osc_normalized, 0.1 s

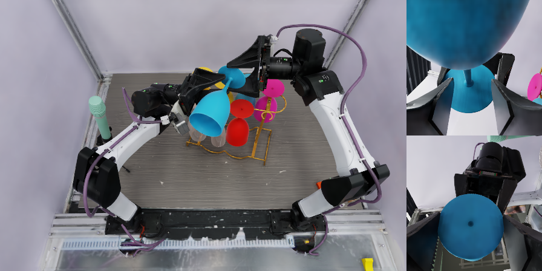R 283 -45 482, 17 98 -9, -8 -7 -99, 75. L 256 -14 473, -30 -91 28, -14 -25 -96, 46. Camera -170 25 965, 50 2 -87, -1 -100 -2

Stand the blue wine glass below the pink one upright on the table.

[0.000, 0.000, 0.000, 0.000, 0.000, 0.000, 0.22, -0.005, -0.011, 0.012, -0.009, -0.010, -0.005, -0.04]
